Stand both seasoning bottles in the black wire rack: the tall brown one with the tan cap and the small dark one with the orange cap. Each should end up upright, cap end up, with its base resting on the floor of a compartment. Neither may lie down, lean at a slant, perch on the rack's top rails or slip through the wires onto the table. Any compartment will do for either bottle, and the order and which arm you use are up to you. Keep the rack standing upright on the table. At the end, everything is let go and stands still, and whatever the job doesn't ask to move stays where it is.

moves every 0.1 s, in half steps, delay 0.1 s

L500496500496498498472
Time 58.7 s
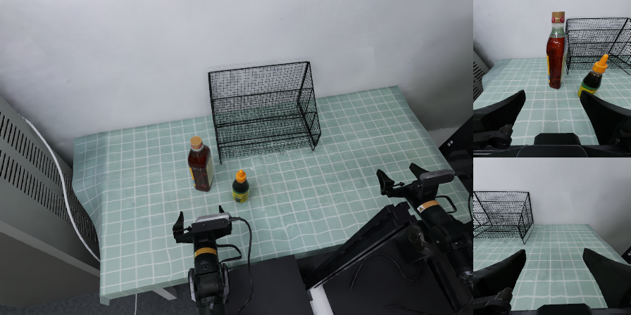C558 R619695368481528594598498520100 L476697333482537591598503518100

L497494499491498496472
L502484503478498490486
L505472509470498485500
L516462523465502484500
L527460533462506483500
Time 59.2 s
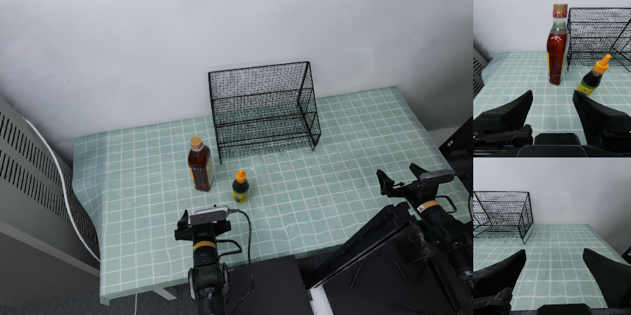C558 R619695368481528594598498520100 L476695334483550585598501519073

L544464546464512487500
L557468552466516490500
L545476543474510495500
L548478541480510498500
L553484538481512500500
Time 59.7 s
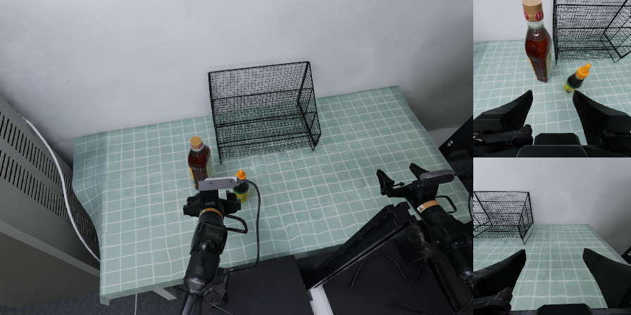C558 R619695368481528594598498520100 L485689342495570572600498509073

L558486537484514500500
L548488532488510500500
L541490524491508501500
L534492517494506501500
L530494515495506503500
